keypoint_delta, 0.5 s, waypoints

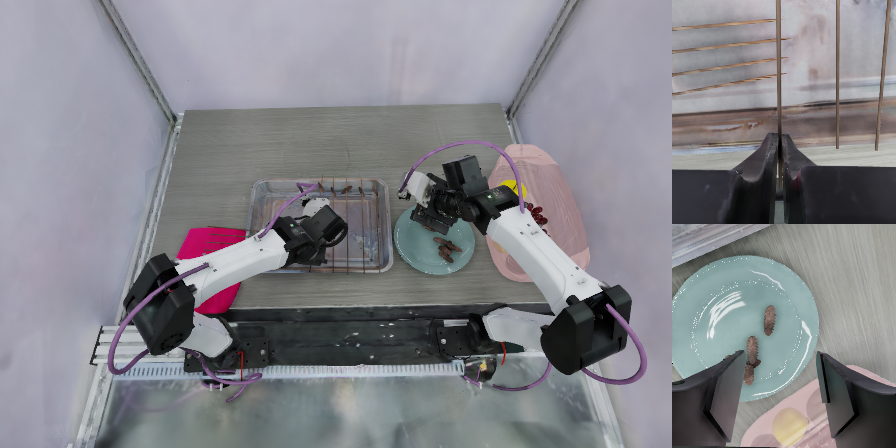R 228 785 453, -33 81 48, 38 -36 86, 60. L -73 849 366, 2 87 49, 100 3 -9, 2. Camera 941, -1 88 47, 100 1 0

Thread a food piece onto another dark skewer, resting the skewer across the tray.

R557521500479490477506533463 L512527509487494511496495507
